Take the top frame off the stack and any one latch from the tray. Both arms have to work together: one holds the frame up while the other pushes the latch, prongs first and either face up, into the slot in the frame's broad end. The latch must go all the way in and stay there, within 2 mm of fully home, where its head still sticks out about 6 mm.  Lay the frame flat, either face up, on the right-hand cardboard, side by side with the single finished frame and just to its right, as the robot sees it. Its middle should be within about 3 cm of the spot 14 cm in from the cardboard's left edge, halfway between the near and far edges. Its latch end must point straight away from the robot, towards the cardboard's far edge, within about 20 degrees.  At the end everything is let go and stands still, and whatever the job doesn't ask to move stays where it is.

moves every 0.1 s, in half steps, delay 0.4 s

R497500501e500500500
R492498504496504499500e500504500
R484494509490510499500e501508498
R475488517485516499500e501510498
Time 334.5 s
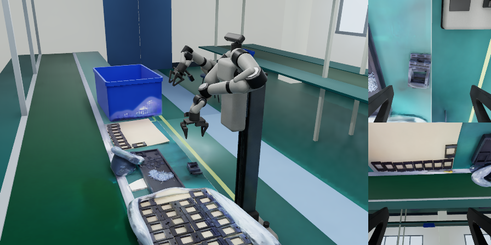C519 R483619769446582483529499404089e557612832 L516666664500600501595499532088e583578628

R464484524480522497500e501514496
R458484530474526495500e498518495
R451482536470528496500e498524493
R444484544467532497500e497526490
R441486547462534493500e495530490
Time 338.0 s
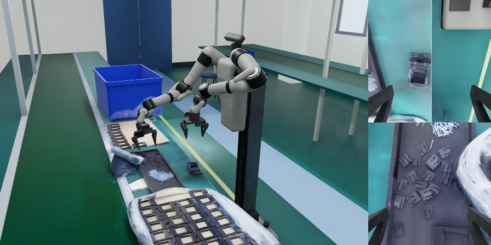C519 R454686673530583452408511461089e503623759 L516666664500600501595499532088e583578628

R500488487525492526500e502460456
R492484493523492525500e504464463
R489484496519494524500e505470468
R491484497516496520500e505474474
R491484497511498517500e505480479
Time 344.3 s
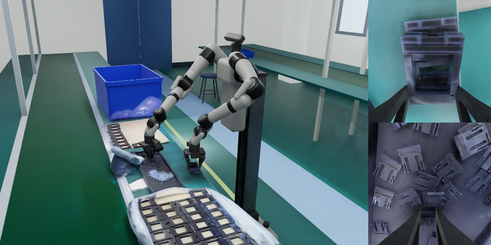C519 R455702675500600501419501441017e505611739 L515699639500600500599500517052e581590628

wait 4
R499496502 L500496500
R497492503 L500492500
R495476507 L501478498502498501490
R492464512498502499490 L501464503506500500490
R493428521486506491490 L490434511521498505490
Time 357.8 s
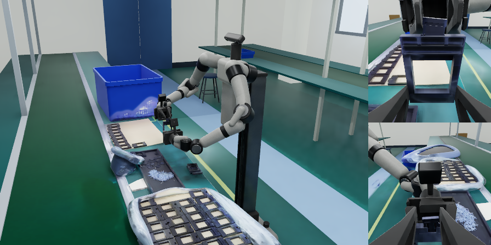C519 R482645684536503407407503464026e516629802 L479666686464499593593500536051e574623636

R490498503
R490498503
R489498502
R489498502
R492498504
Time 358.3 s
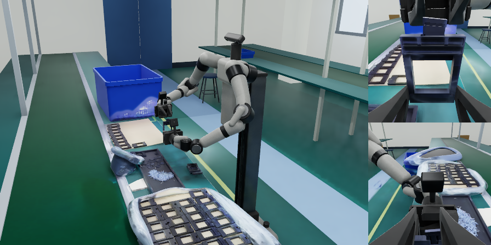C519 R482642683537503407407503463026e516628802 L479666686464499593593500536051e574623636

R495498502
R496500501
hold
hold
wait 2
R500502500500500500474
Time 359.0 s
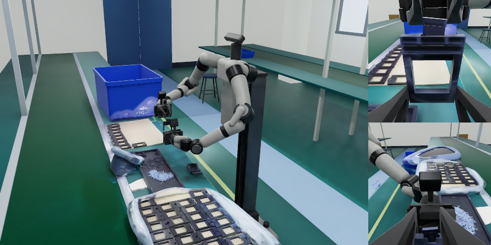C519 R481642684536503407407503464026e516627803 L479666686464499593593500536051e574623636

R501506498500500500474
R501508498500500500488
R503508499
R503512499
R504514499
R507512498
R506510500
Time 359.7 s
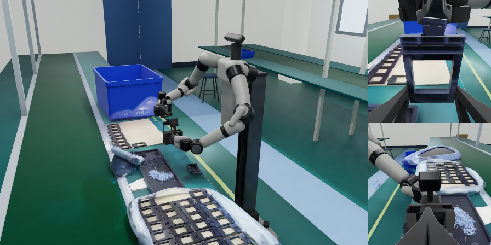C519 R481642684536503407407503464000e516627802 L479666686464499593593500536051e574623636

R506510500
R506512500
R508512501
R508514503
R508514503
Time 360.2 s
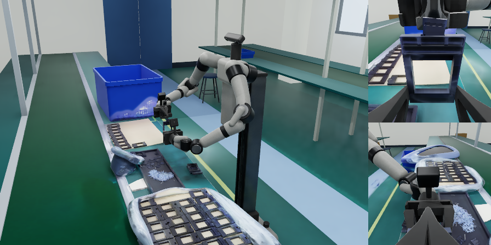C519 R481644684535504407406503465000e516628802 L479666686464499593593500536051e574623636

R509516503
R509516503
R509514503
R509516503
R509520503
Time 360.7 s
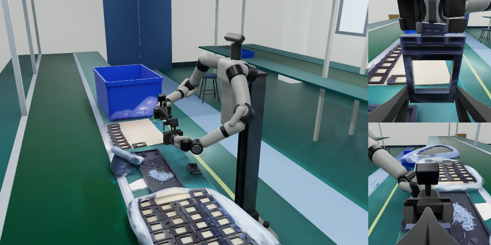C519 R480646684535504406406503465000e517629802 L480666686464500593593500536051e574623636

R509522505
R509522505
R507524505
R506524506
R506526506
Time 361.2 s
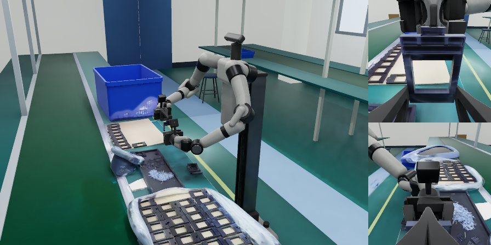C519 R481648684535503407406502465000e517630802 L480667687464500593593499536051e574623636

R508528507
R508528507
R506528506
R506526506 L498496499
R504526506 L498496499
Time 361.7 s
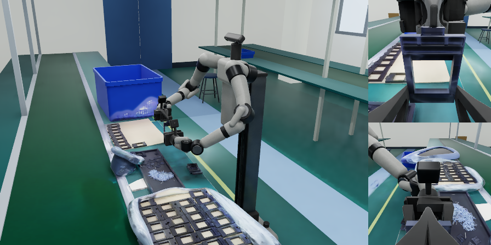C519 R481648685536502407407501464000e517630801 L480668687464500593593498536051e574624637

R504526506 L498496499
R506526506 L498496499
R506526506 L498496499
R506526506 L498496499
R506526506 L498496499
R504508501505500498540
R504490495508500496540
R503480492508498496540
R501476492504498499540
R502484494502500501529 L505510504
R504496499500500500515 L506510502
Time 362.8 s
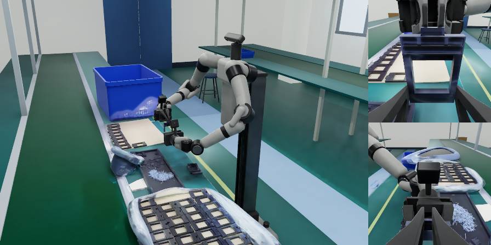C519 R481648684536502407407502464019e517631801 L480667686464500593593499536051e574623636

R505518504493500495500 L504508501
R504530506486498493500 L502506501
R507558511469498487500 L502506501
R506568513455498484500
R512562508463498485500
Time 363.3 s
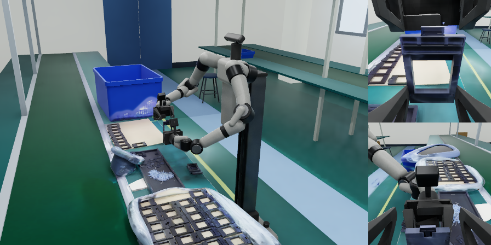C519 R480645683536504407407503464071e517630801 L479666686464499593593500536051e574623636

R515542501474498489500
R505504498484498497500
R501494498492500499500
R504498499
R504496499
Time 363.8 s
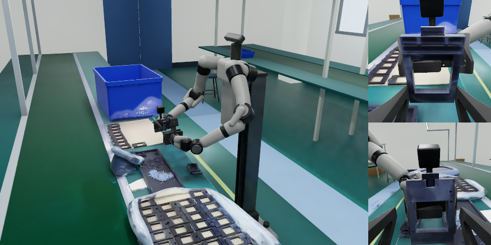C519 R481660687535478409407504464071e524642792 L479666686464499593593500536051e574623636

R506496500
R506496500
R504500499
hold
hold
hold
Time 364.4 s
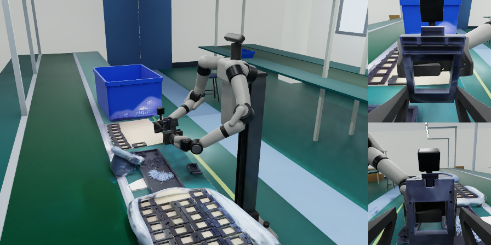C519 R480659686534473410407503464071e525644790 L479666686464499593593500536051e574623636

hold
R499500496500500500494
R496498492500500500494
R495498490
R496500492502500501460
R497500497502500501460
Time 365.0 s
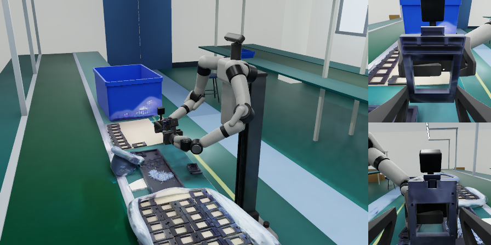C519 R481659686535472410407502463070e525645789 L479666686464499593593500536051e574623636

R499500497501498503460
R499500497502498501460
R501500498502498501460
hold
hold
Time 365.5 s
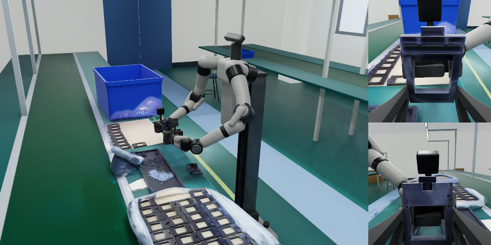C519 R480659685534472410407502464051e525645788 L480666686464499593593500536051e574623636

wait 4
L502500501500500500530
L502500501500500500530
L501500498500500500526
L501500498500500500507
hold
hold
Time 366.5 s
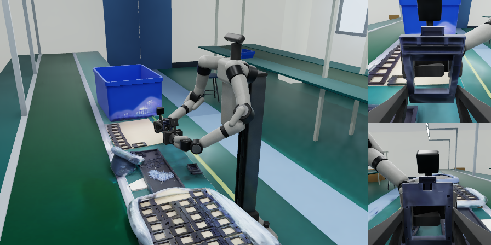C519 R480658685535472410407502463051e525645788 L479666686464499593593500536063e574623636

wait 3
R493500514504504499490 L502500494
R488500530508508496490 L504500489
R468510561522520491490 L510500472
R453520585535530485490 L516500459
R439530595546536484490 L517502446
R438534586548538483490 L517502445
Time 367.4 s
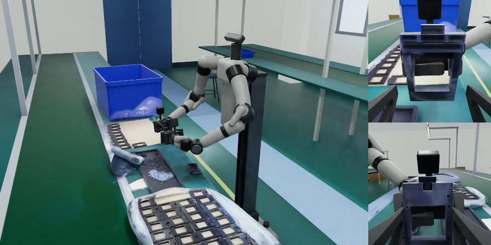C519 R480658686535474410407503463051e525643791 L480666686464499593593500536079e574623636

R440534576546538482490 L517500446
R436532573546538482490 L516502448
R435532571548538483490 L511500462
R433524570548538485490 L507500473
R433524570546538484490 L503498486
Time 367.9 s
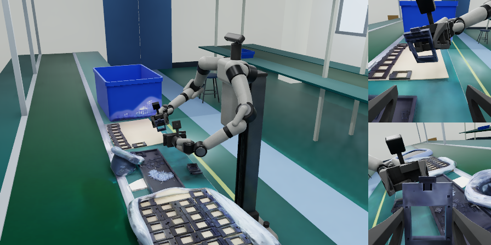C519 R468663705506502400403524494051e525630811 L484666677465499594594500535079e576622635

R433526570546536484490 L500498489
R436524569546536484490 L499498491
R437522567546536484490 L499498491
R434526568546538484490 L500500494
R437524559541538485490
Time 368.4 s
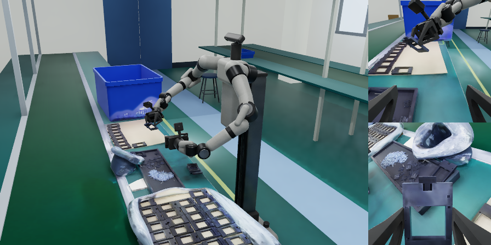C519 R452673722478544413414534539051e522615819 L486666672465499594594499535079e578621634

R439534553541536485490
R441546554544536483490
R452562540539534484490
R459574528535530485490
R474560514525520490490
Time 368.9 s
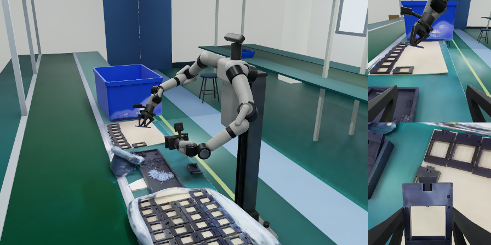C519 R436681742465579450438521576051e514612813 L486666671464499593593500536079e578621634

R482538502515512494490
R487510495506506500490
R492498497
R496496501
R497496501
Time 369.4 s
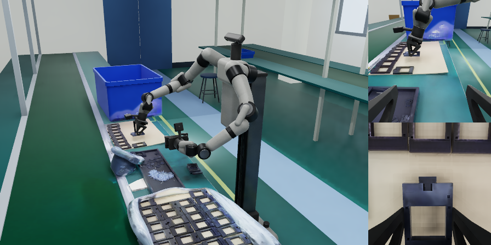C519 R427698753469594485462502593051e506618795 L486666671464499593593500536079e578621634

R497496501
R497496501
hold
hold
hold
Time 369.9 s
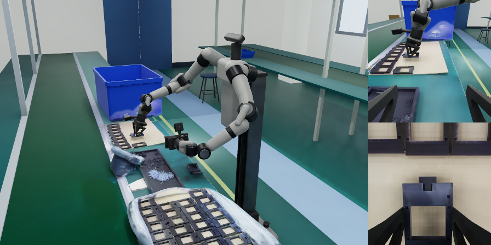C519 R426699753469594488464500593051e505619793 L486666671464499593593500536079e578621634

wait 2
R498506499
R499510497
R500512494497498501490
R499512496
R499512496
R501516496497500503490
R501516492
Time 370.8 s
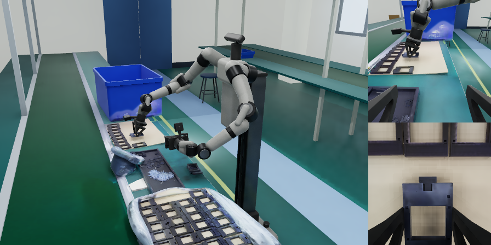C519 R426699753468594489464499593051e505619792 L486666671464499593593500536079e578621634

R506518496
R502514494
R501514492
R503516492
R505516493
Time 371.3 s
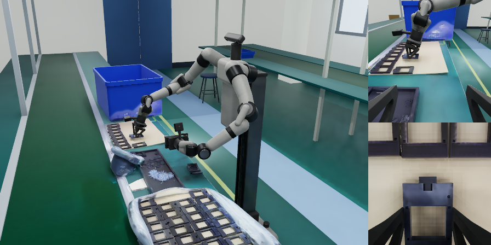C519 R425701754467593488464499593051e505620792 L486666671464499593593500536079e578621634

R504518495
R505520493
R505518493
R505516491
R500500500500500500490
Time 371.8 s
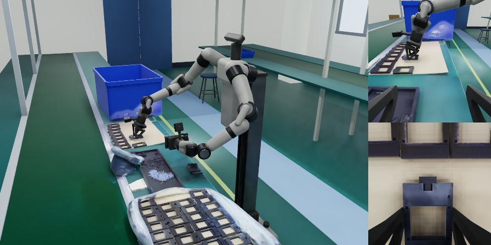C519 R425703753466593488464499593051e505621791 L486666671464499593593500536079e578621634

R500500500
R502500501
hold
R502502501500500500525
R500502500500500500525
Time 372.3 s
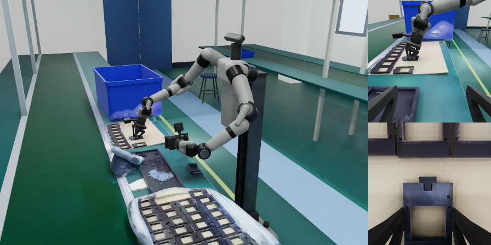C519 R425704754466593488464499593051e505621791 L486666671464499593593500536079e578621634

R500502500500500500522
hold
hold
hold
hold
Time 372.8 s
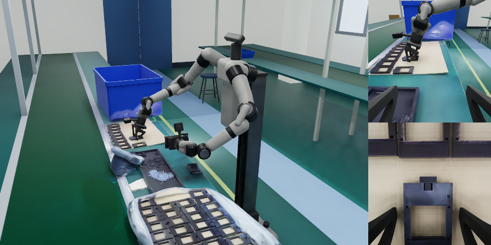C519 R425704753466593488464499593072e505621791 L486666671464499593593500536079e578621634

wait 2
R502490501
R504476501
R506448506
R506430513501496498500
R503452516502502501500
R500444519503506503500e556622462
R509422510503506503500e562642443
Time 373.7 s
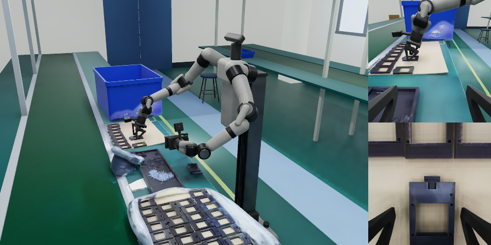C519 R426701752466593487464500593074e506622792 L486666671464499593593500536079e578621634

R527454501498506499500e553610451
R534510499498504493500e528548476
R519524500498502493500
R501504504
R497496503
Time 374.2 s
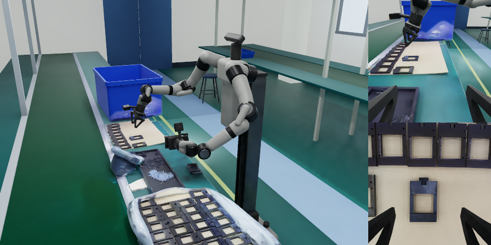C519 R424682754463592488463497593074e510630792 L486666671464499593593500536079e578621634

R497494501
R497496503
hold
hold
hold
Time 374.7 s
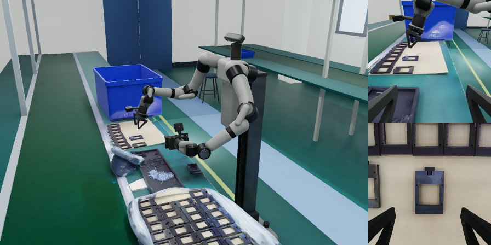C519 R428685754466593488464499593074e514636789 L486666671464499593593500536079e578621634

hold
hold
hold
hold
hold
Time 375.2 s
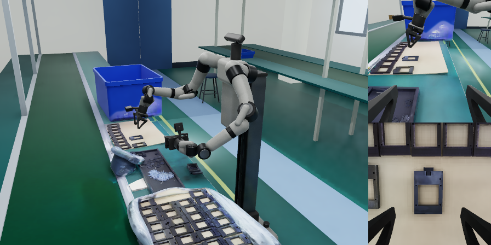C519 R428685755466593488464499593074e514636789 L486666671464499593593500536079e578621634

hold
hold
hold
hold
hold
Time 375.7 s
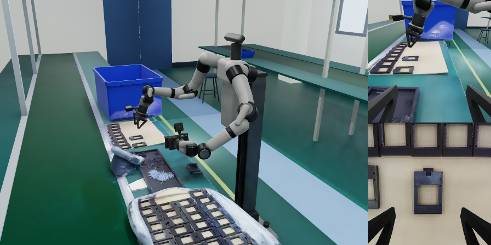C519 R428685755466593488464499593074e514636789 L486666671464499593593500536079e578621634

done
